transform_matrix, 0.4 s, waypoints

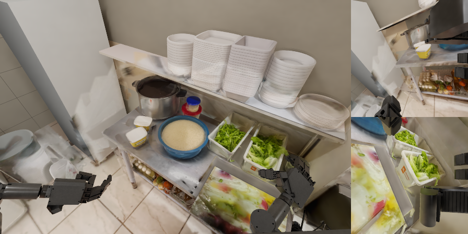R 423 -457 235, 72 15 -68, -16 99 5, 123, tips -60 -29 152, -102 -168 146, -79 -190 142, -6 -90 64. L 437 390 193, 80 33 -50, 32 -94 -11, 129, tips -62 47 147, -95 192 126, -74 219 119, -11 105 32. Base. Head 0 43. Camera 54 -2 898, 75 -3 -67, -4 -100 0
right matrix: -0.678 -0.163 0.717 0.423 -0.077 0.986 0.151 -0.457 -0.731 0.047 -0.681 0.235; gripper: 0.123; thumb: -0.060 -0.029 0.152; index: -0.102 -0.168 0.146; middle: -0.079 -0.190 0.142; ring: -0.006 -0.090 0.064
left matrix: 0.502 0.324 0.802 0.437 0.075 -0.940 0.333 0.390 0.862 -0.107 -0.496 0.193; gripper: 0.129; thumb: -0.062 0.047 0.147; index: -0.095 0.192 0.126; middle: -0.074 0.219 0.119; ring: -0.011 0.105 0.032
base: 0.000 0.000 0.000
head: 0.000 0.749

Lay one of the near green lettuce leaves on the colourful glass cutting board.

right matrix: -0.678 -0.161 0.717 0.423 -0.076 0.986 0.149 -0.457 -0.731 0.046 -0.681 0.235; thumb: -0.060 -0.028 0.152
left matrix: 0.501 0.324 0.802 0.437 0.076 -0.940 0.333 0.390 0.862 -0.106 -0.496 0.193
base: 0.020 -0.004 0.031
